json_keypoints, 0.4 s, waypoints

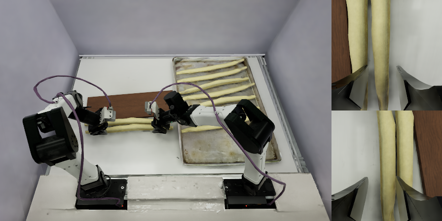R 270 95 46, 1 82 -57, 100 -2 -2, 45. L 265 318 45, 7 -61 -79, -99 -13 2, 46. Camera -109 45 859, 50 -1 -87, -1 -100 1
{"right": {"points": [269.3, -4.5, 114.3, 237.3, 95.3, 47.2, 302.7, 93.8, 45.8]}, "left": {"points": [256.5, 391.8, 139.8, 232.1, 314.0, 45.8, 297.3, 322.9, 44.6]}}

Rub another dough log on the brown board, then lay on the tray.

{"right": {"points": [269.4, -4.4, 114.3, 237.2, 95.4, 47.4, 303.2, 94.0, 46.1]}, "left": {"points": [255.4, 392.2, 138.6, 230.1, 315.2, 44.3, 295.1, 324.0, 42.4]}}
